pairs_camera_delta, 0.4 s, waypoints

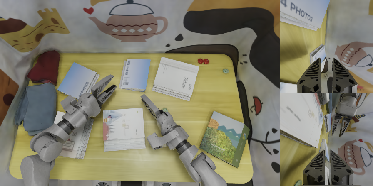R 20 27 753, -55 -69 47, -14 -49 -86, 20. L -120 -44 738, 56 -65 51, -10 -66 -74, 50. Camera 780, -2 -33 -94

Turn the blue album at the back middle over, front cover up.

R: position x=-7 y=-27 z=+20 rotation rx=+0.3 ry=-0.1 rz=+0.3 grip=+1 | L: position x=+0 y=+0 z=+0 rotation rx=+0.1 ry=+0.1 rz=+0.0 grip=+1
